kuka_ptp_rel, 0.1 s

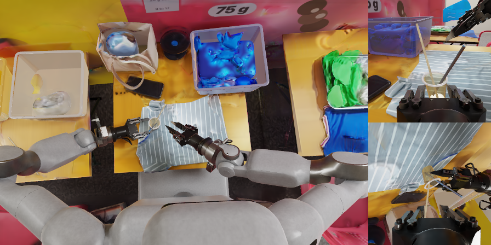R joints -27 37 -64 117 -110 -11 -22, 344 41 159, 56 69 -45, -55 72 43, 29. L joints 5 -37 93 -78 -56 -44 20, 364 113 71, 24 -90 -35, -97 -26 0, 42. Camera 150 -6 1231, 18 -1 -98, -5 -100 0

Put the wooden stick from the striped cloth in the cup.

R: PTP_REL {A1 -0.55, A2 -1.82, A3 -0.52, A4 1.55, A5 -0.81, A6 -0.57, A7 0.02}
R: GRIP(30.3)
L: GRIP(40.0)
